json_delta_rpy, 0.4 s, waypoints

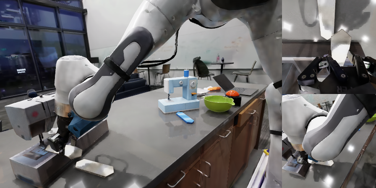R 564 415 104, 31 13 -94, -44 90 -2, 49. Camera 31 491 414, 74 -63 -25, -66 -75 -7

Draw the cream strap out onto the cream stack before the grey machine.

{"arm": {"position": {"x": -55.6, "y": -68.8, "z": 20.5}, "rotation": {"roll": 0.1, "pitch": 2.1, "yaw": 0.0}, "grip": 0.10}}
